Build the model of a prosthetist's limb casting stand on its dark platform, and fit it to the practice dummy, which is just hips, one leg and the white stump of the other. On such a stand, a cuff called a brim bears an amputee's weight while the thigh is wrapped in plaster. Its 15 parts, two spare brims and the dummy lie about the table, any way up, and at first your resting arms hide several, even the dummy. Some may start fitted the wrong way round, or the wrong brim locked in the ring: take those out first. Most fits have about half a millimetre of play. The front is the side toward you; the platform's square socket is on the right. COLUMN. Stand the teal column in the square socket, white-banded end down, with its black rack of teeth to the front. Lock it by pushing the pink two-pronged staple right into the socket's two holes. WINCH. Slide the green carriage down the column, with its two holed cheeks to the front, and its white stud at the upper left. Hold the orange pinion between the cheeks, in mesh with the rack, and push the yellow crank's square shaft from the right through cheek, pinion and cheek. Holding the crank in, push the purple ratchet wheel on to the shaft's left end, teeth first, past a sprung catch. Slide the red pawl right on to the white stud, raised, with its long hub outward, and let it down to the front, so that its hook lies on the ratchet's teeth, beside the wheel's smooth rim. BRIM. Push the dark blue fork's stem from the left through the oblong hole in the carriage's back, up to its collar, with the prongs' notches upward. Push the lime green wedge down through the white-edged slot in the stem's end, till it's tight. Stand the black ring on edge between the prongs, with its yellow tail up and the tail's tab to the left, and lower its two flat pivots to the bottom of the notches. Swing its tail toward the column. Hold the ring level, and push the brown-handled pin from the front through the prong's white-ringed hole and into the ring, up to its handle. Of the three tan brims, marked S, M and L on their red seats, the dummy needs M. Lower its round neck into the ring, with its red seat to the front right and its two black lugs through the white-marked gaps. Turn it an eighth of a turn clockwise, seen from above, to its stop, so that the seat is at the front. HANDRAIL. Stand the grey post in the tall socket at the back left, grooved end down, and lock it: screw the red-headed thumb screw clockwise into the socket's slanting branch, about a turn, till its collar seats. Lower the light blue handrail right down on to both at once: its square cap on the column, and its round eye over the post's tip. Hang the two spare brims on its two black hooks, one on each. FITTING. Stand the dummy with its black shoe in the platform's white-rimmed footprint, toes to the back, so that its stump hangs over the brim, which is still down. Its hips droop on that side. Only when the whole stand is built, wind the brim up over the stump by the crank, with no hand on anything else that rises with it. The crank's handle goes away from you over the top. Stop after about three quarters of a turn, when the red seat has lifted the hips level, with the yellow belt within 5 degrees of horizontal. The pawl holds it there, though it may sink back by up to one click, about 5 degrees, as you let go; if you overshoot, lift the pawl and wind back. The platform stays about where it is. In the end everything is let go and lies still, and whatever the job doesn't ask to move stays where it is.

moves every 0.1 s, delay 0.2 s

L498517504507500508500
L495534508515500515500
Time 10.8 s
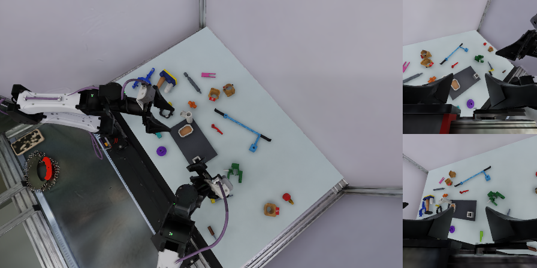C575 R514676271560540569560535428085 L477668314598519489494475403085

L490551513523502524500
L487558516528504530500
L481556518531507532491
L478549518532510532491
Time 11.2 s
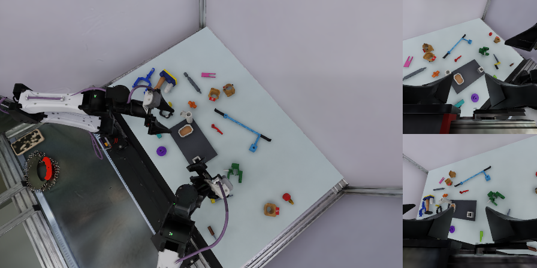C575 R514676271560540569560535428085 L475678316593535491496484401085

L473541518531514531484
L470537518530516531490
L467533519529518532486
L465529519528520532493
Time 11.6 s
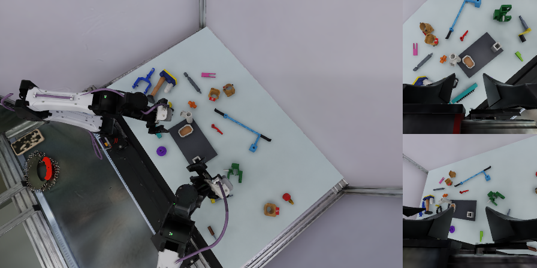C575 R514676271560540569560535428085 L469695320576565497488509401070

L463524519526522532487
L462520519524523533492
L462516519522525533494
L462513519520526534500
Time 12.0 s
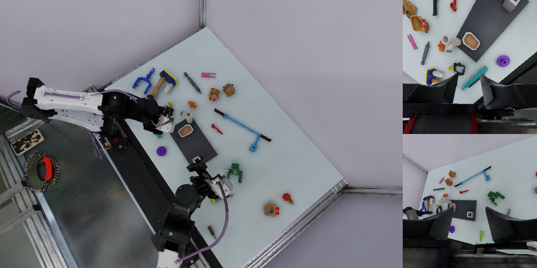C575 R514676271560540569560535428085 L459706324552586504465525410055

L462510519518527534500
L462508519517528534500
L465507519515528533500
L468508519513527533500
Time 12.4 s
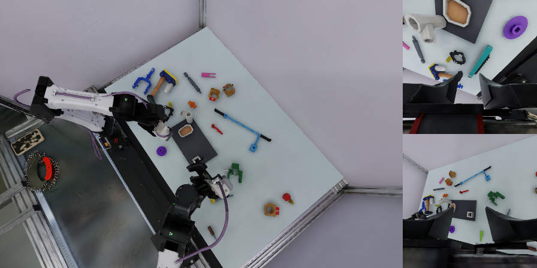C575 R514676271560540569560535428085 L450712329524596511438524425052

L474514519510523529500
L479520518507518525500
L484524515504511517500
L484528512502506512500
